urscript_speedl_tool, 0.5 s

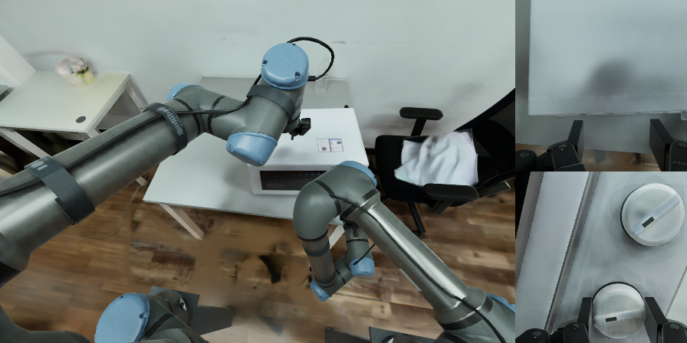R 306 815 430, 6 0 100, 95 -31 -5, 39. L 37 483 441, 3 93 37, 100 0 -7, 50. Camera 919, -6 83 55, 100 8 0

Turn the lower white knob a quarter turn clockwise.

speedl(in_tool([0.001, -0.001, 0.000, -0.01, 0.01, 0.42]), a=5) # right
rq_move(104) # right
speedl(in_tool([0.000, 0.000, 0.000, 0.00, 0.00, 0.00]), a=5) # left
rq_move(109) # left
